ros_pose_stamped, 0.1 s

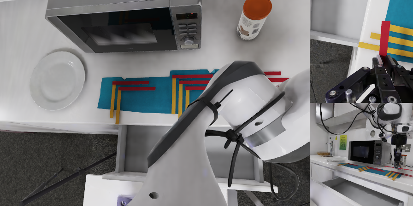R 409 -376 72, 7 3 -100, 97 21 7, 11. Camera 293 -198 714, 20 21 -96, 5 -98 -20
pose: {position: {x: 0.4092, y: -0.3756, z: 0.0722}, orientation: {x: 0.626, y: 0.779, z: 0.032, w: 0.018}}
gripper: {position: 0.0114}

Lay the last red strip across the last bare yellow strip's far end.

pose: {position: {x: 0.4913, y: -0.4227, z: 0.0462}, orientation: {x: 0.702, y: 0.713, z: -0.001, w: 0.000}}
gripper: {position: 0.0002}
